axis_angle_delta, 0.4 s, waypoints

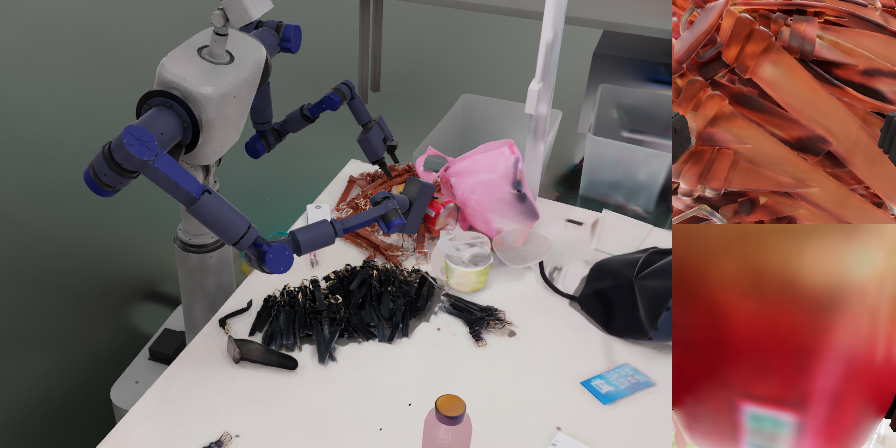R 539 214 140, 28 80 -53, 21 49 85, 65. L 363 438 121, 53 2 -85, 4 -100 0, 82. Camera 903 -1535 1301, -28 77 -56, 94 34 0

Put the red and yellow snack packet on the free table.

right position: -0.2 -1.1 1.2; rotation: 0.80 0.35 -0.49 0.2; gripper: 4.2
left position: -0.1 0.2 -0.2; rotation: 0.61 0.08 -0.79 0.1
